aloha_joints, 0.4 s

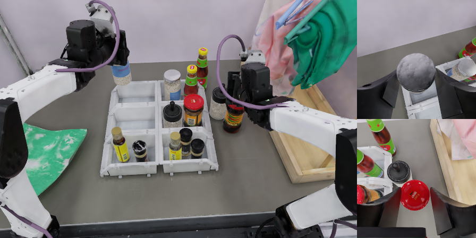R joints 17 77 46 5 21 9, 401 -242 170, 90 -9 -43, -10 -100 1, 56. L joints -18 100 79 7 0 0, 522 138 264, 93 -30 -24, -30 -95 0, 60. Camera -197 -7 765, 64 -4 -76, -6 -100 0
[-0.315, 1.740, 1.381, 0.127, -0.004, 0.003, 0.69, 0.298, 1.346, 0.805, 0.091, 0.372, 0.149, 0.64]

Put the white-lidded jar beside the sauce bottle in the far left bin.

[-0.316, 1.754, 1.383, 0.120, -0.002, 0.001, 0.22, 0.298, 1.346, 0.805, 0.091, 0.372, 0.149, 0.66]
